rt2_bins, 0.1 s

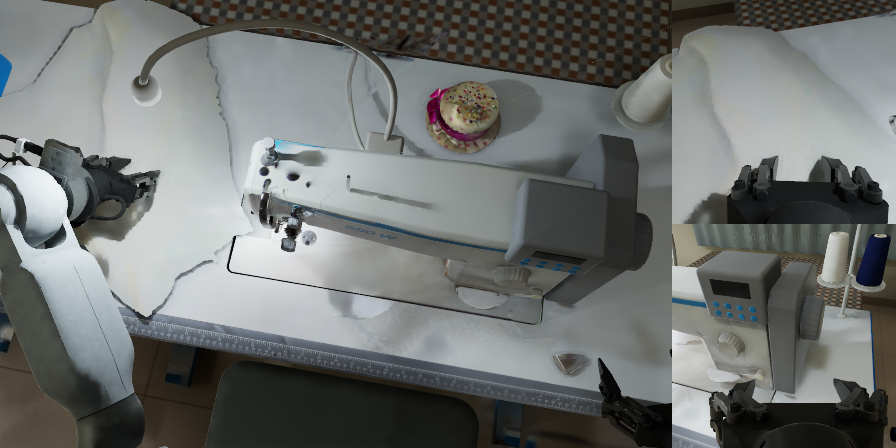R 297 -326 196, 77 24 -59, 29 -96 0, 89. L 483 375 57, 58 -13 -80, -22 -98 0, 51. Camera 120 10 1059, 31 6 -95, 18 -98 0

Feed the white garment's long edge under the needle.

0 128 128 128 128 128 128 0 128 128 126 128 128 128 112
